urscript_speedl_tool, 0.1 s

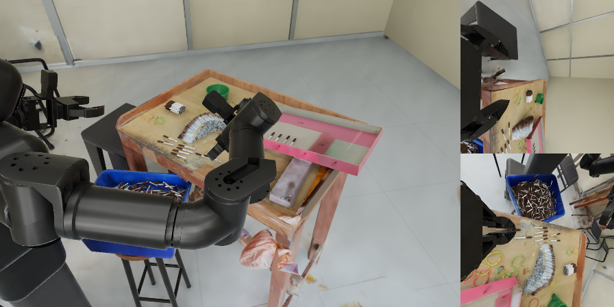R -55 642 764, -50 82 28, 49 0 87, 3. L -458 596 985, 61 31 73, 77 -3 -64, 94. Camera 695, 0 64 77, 100 0 0

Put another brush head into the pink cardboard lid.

speedl(in_tool([0.007, 0.079, -0.076, -0.54, -0.06, 0.65]), a=5) # right
rq_move(255) # right
speedl(in_tool([0.000, 0.000, 0.000, 0.00, 0.00, 0.00]), a=5) # left
rq_move(0) # left
